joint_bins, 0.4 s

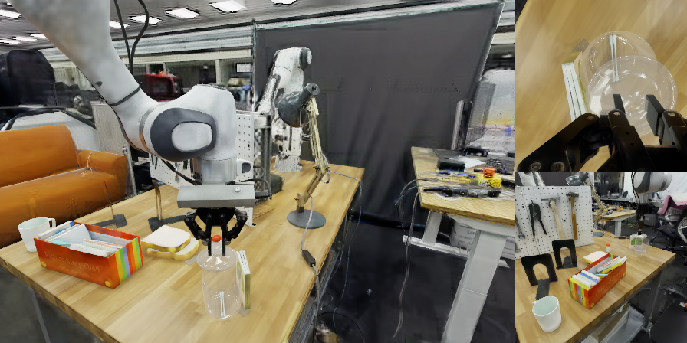R joints -9 21 -6 -127 4 145 -53, 527 -147 145, -3 0 -100, -56 83 1, 26. Camera 141 -463 486, 83 46 -30, 49 -87 1

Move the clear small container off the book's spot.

127 128 129 127 129 129 127 0
